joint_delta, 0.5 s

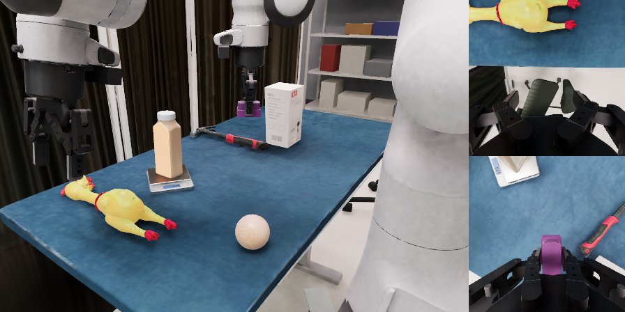R joints -17 4 40 -136 -7 140 -57, 466 -52 170, 2 -2 -100, 64 -76 3, 28. L joints 5 2 17 -137 15 142 52, 464 458 178, -1 18 -98, -100 -4 0, 85. Camera -26 668 390, 55 -74 -38, -80 -60 0

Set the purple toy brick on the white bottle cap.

R549568507639472401556472 L500500500500500498500501
